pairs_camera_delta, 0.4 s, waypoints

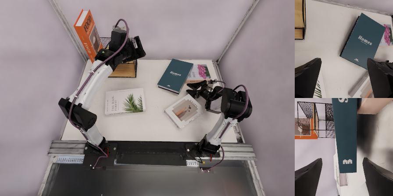R 293 -74 924, -58 -62 53, 21 52 83, 70. L -56 -241 730, 33 -46 83, 89 -15 -43, 81. Camera 845, -1 -50 -87

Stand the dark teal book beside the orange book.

R: position x=+1 y=-6 z=+4 rotation rx=+1.6 ry=+1.5 rz=-0.3 grip=+1 | L: position x=-4 y=-3 z=+1 rotation rx=+0.4 ry=-1.1 rz=-0.6 grip=+1
